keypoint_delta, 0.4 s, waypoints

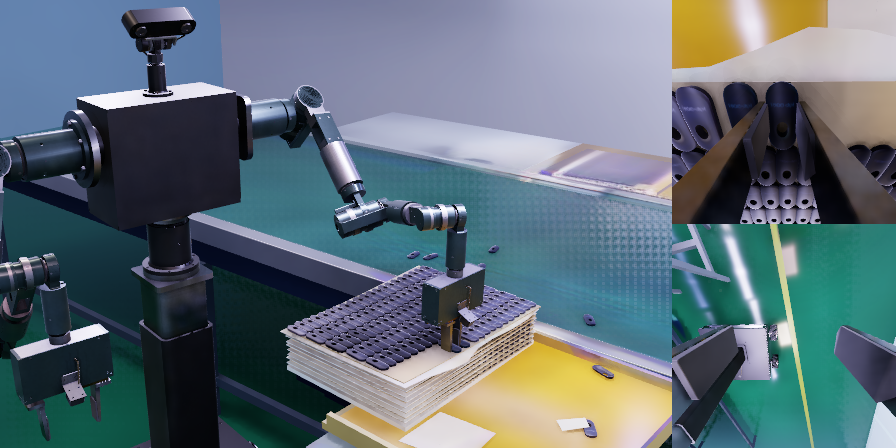R -452 779 1152, 1 100 -1, -78 0 -62, 80. L 242 803 1476, 0 100 0, -72 0 -70, 20. Base. Camera 919, 0 34 94, 100 0 0

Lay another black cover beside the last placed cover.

R500500500500500500500500500 L502500502514499512486499485 B500500500
